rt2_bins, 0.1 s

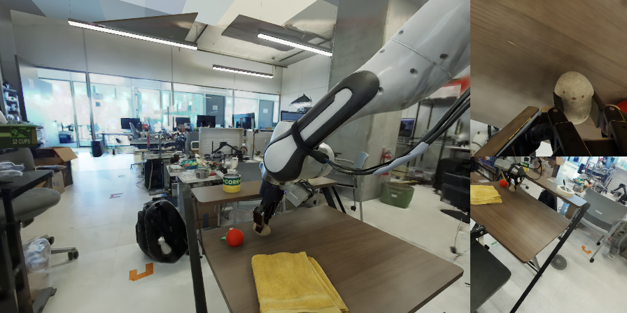R 750 199 44, 18 11 -98, -50 87 1, 32. Camera 266 513 372, 90 -39 -17, -39 -92 3

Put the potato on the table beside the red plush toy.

0 128 128 128 128 128 128 255
